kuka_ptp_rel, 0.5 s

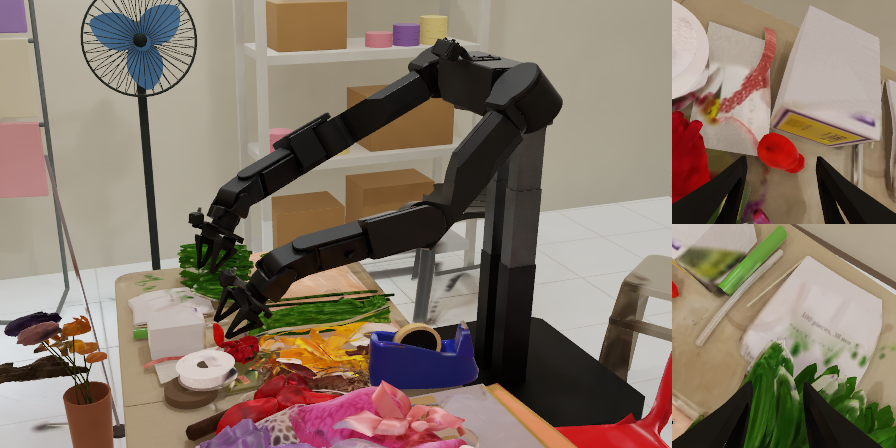R joints -64 -1 69 -22 -59 10 39, 687 -16 94, 48 31 -82, 54 -84 -1, 39. L joints 47 -6 -21 33 38 14 -30, 697 206 50, 72 -4 -69, 19 -95 25, 54. Camera 985 1688 821, -32 -88 -34, -94 34 0

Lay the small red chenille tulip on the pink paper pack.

R: PTP_REL {A1 -0.64, A2 -0.34, A3 -0.19, A4 0.80, A5 -0.23, A6 0.12, A7 0.47}
R: GRIP(4.1)
L: PTP_REL {A1 4.22, A2 1.58, A3 0.10, A4 -10.75, A5 0.63, A6 -4.00, A7 4.90}
L: GRIP(55.6)
